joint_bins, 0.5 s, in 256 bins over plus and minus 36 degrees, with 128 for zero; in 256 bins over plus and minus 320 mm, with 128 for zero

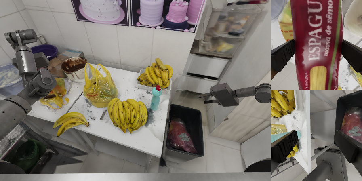R joints 112 -30 60 102 71 -55 -123, 581 -450 131, 36 59 -72, -18 -71 -68, 65. L joints 12 80 -123 -49 43 105 -2, 753 649 204, 20 8 -98, 43 -90 1, 73. Torso joints 153. Base. Camera 61 -1 807, 66 0 -75, -1 -100 0

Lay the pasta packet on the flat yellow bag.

128 128 128 128 128 128 128 170 150 122 116 121 133 114 96 163 128 128 128 128
